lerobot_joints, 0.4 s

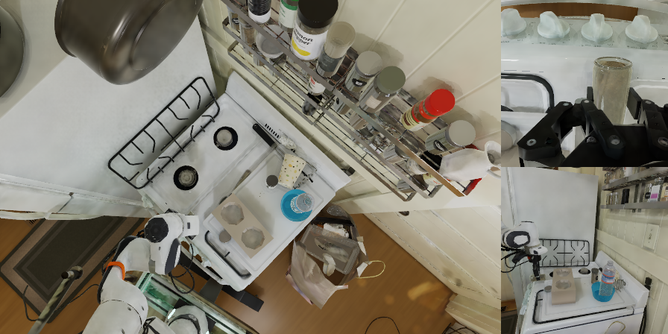R joints -13 -13 51 -162 16 156 34, 328 202 70, 9 -2 -100, 20 98 0, 42. Camera 453 -11 1422, 13 8 -99, 52 -85 0
{"j1.pos": -13.5, "j2.pos": -12.7, "j3.pos": 51.3, "j4.pos": -161.6, "j5.pos": 15.7, "j6.pos": 156.3, "j7.pos": 33.8, "grip.pos": 49}

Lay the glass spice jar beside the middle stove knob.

{"j1.pos": -17.6, "j2.pos": -10.3, "j3.pos": 54.2, "j4.pos": -163.7, "j5.pos": 11.6, "j6.pos": 160.8, "j7.pos": 37.5, "grip.pos": 2}
